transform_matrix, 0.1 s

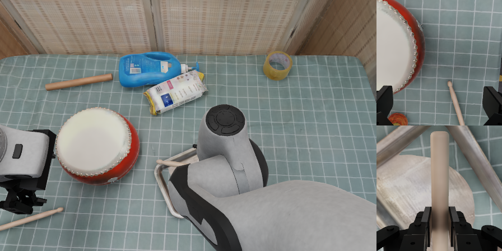R 406 -107 112, -2 1 -100, -99 15 2, 16. L 332 248 319, 2 -3 -100, -100 0 -2, 85. Camera 214 -44 869, 40 0 -92, 1 -100 0
right matrix: -0.151 -0.988 -0.017 0.406 -0.989 0.151 0.006 -0.107 -0.003 0.017 -1.000 0.112; gripper: 0.016
left matrix: 0.001 -1.000 0.016 0.332 -1.000 -0.001 -0.028 0.248 0.028 -0.016 -0.999 0.319; gripper: 0.085

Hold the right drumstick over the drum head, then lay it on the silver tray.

right matrix: -0.132 -0.991 0.001 0.401 -0.991 0.132 -0.002 -0.119 0.002 -0.001 -1.000 0.061; gripper: 0.000
